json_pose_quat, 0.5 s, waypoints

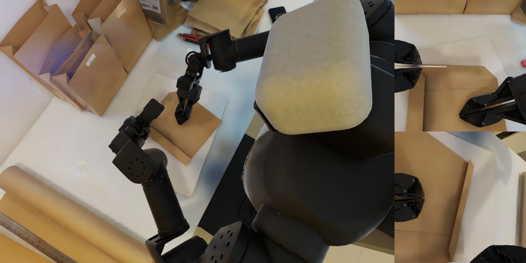R 362 -30 16, -12 71 -69, 98 18 1, 0. L 460 61 86, 28 -41 -87, -93 9 -35, 2. Camera 137 197 949, 15 -24 -96, -84 -54 0
{"right": {"position": [0.362, -0.030, 0.016], "rotation": [0.298, -0.586, -0.709, -0.255], "gripper": 0.000}, "left": {"position": [0.460, 0.061, 0.086], "rotation": [0.025, 0.625, -0.737, 0.255], "gripper": 0.002}}

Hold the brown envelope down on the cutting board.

{"right": {"position": [0.359, -0.036, 0.007], "rotation": [0.294, -0.593, -0.708, -0.246]}, "left": {"position": [0.460, 0.064, 0.080], "rotation": [0.024, 0.625, -0.737, 0.256], "gripper": 0.000}}
